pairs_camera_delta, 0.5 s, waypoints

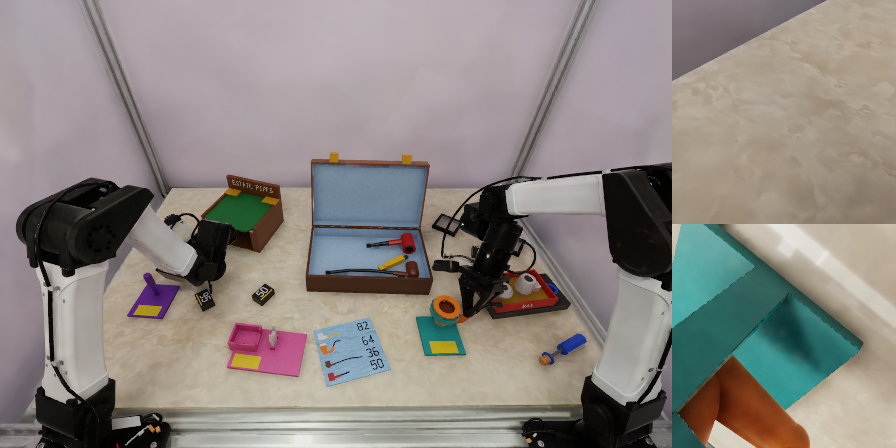R 277 178 681, -28 93 23, 73 6 68, 13. L -391 70 844, -68 -13 73, 69 -46 56, 43. Camera 638, 1 -76 -65

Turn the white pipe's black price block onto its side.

R: position x=+0 y=+9 z=+7 rotation rx=-0.2 ry=-0.4 rz=-0.2 grip=-13 | L: position x=+0 y=+8 z=+9 rotation rx=+0.6 ry=+0.1 rz=-0.2 grip=-43
